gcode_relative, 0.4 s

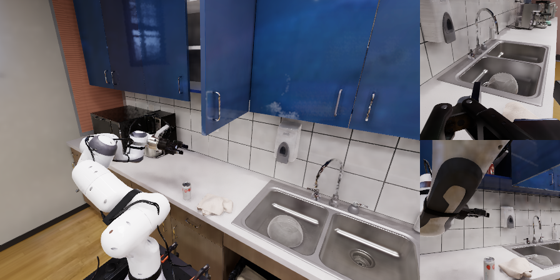R 547 286 322, 38 -91 -15, -92 -39 1, 83. Camera -327 -530 856, 75 55 -37, 59 -81 0

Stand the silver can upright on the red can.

G91 G1 X-10.2 Y3.7 Z-45.7 A-0.1 B-0.1 C-2.0 S83.6
